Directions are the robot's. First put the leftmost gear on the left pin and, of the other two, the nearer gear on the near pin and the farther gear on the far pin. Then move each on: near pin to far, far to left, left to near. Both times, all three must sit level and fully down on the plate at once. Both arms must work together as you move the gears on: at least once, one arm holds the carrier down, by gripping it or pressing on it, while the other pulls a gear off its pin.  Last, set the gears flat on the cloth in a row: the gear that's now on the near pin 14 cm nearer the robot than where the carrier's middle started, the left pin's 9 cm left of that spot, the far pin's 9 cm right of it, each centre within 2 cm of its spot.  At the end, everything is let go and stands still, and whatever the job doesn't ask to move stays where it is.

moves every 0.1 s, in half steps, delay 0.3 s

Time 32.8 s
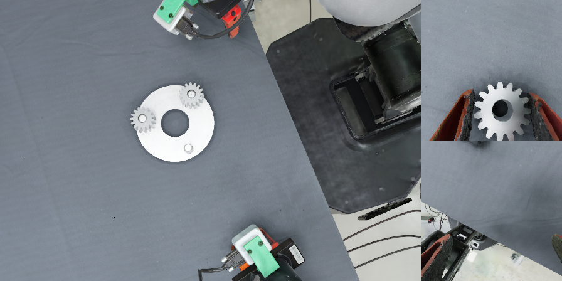C580 R504683333514597480432524569083 L518702243464577553582498558042

L494464498
L495472496
L495484496
L497492497
L496494499
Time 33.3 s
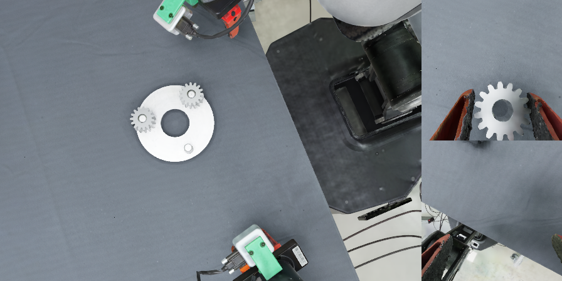C580 R504683333514597480432524569083 L517695243464577553582499557042

L496494499
L494494498
L496494499
L498496499
hold
hold
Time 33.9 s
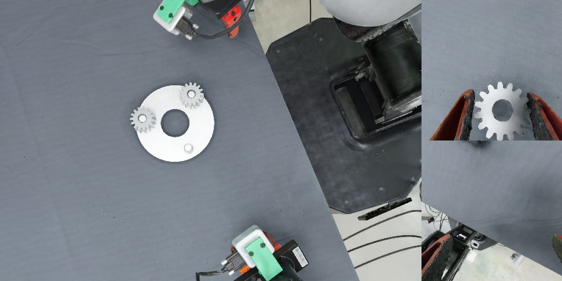C580 R504683333514597480432524569083 L517693243464577553582499558042

hold
L493502508
L475508536499502497490
L452512574500506496490
L427506616503510499490
L414498638503510503490
L411488646502506505490
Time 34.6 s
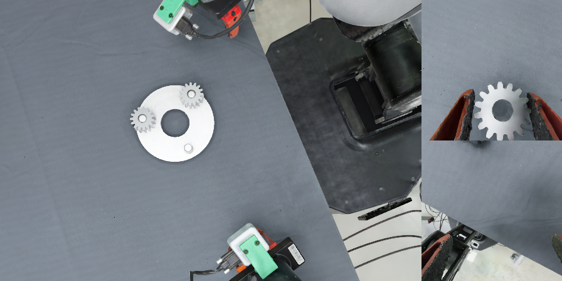C580 R504683333514597480432524569083 L515695245465579550580498560042

L419476642503504508490
L433472622503504510490
L457478584502502507490
L480488541
L492496514
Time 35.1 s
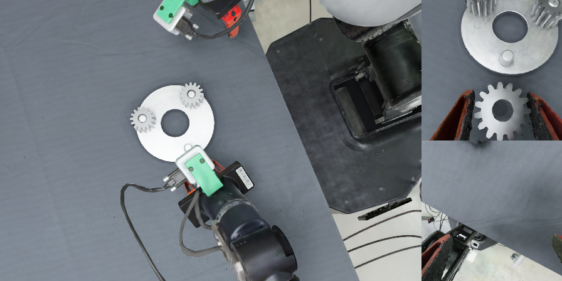C580 R504683333514597480432524569083 L498694270465579551580497559042

L496502500
L494502500
L496502500
hold
hold
